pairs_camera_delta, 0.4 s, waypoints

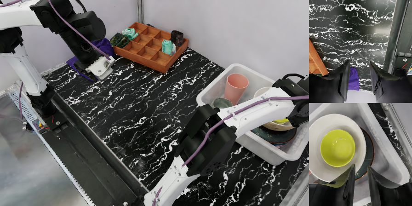R 448 44 767, 62 16 77, 31 85 -43, 20. L -183 -88 803, 38 66 65, -69 67 -28, 33. Camera 823, 0 -65 -76

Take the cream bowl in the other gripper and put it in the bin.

R: position x=-63 y=-10 z=-9 rotation rx=-2.7 ry=-1.4 rz=-14.6 grip=+9 | L: position x=+0 y=+0 z=+0 grip=-1
